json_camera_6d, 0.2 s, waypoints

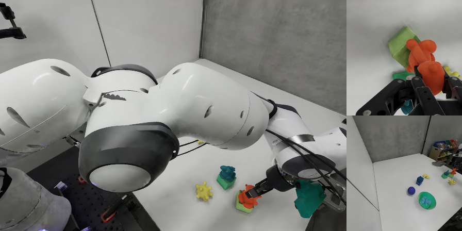R 279 275 613, -35 65 68, -83 13 -55, 28. Camera 737, -2 -73 -68
{"arm": {"position": [0.279, 0.275, 0.613], "rotation": [0.444, 0.749, -0.493, -0.827, 0.129, -0.548], "gripper": 0.028}}

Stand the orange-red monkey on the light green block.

{"arm": {"position": [0.283, 0.276, 0.623], "rotation": [0.435, 0.766, -0.474, -0.828, 0.133, -0.545], "gripper": 0.000}}
